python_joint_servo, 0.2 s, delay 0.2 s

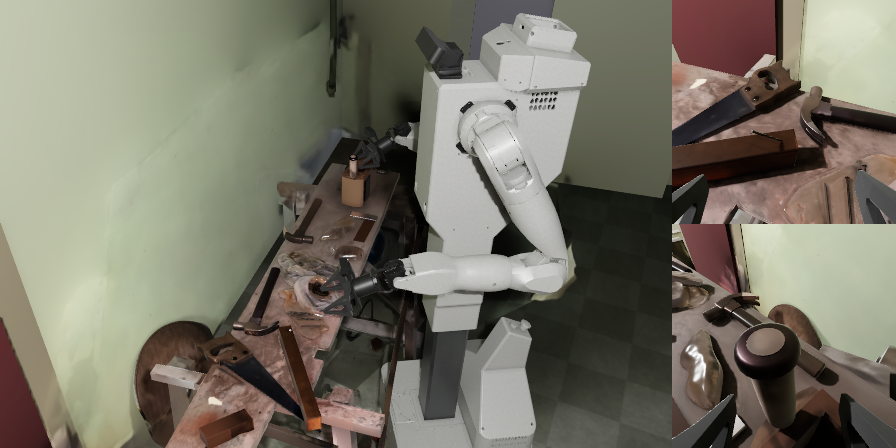R joints 43 -5 -49 118 -14 -11 60, 254 -500 177, 87 30 -38, 33 -94 1, 64. L joints -30 4 3 -125 5 26 1, 452 247 158, 93 -2 -36, -2 -100 0, 89. Camera 575 1577 1328, -9 -82 -56, -99 11 0
right.servo_j([0.744, -0.093, -0.863, 2.059, -0.245, -0.188, 1.044])
right.gripper.move(0.064)
left.servo_j([-0.528, 0.078, 0.055, -2.177, 0.089, 0.448, 0.013])
left.gripper.move(0.089)

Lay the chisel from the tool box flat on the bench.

right.servo_j([0.698, -0.093, -0.826, 2.048, -0.207, -0.202, 1.031])
right.gripper.move(0.024)
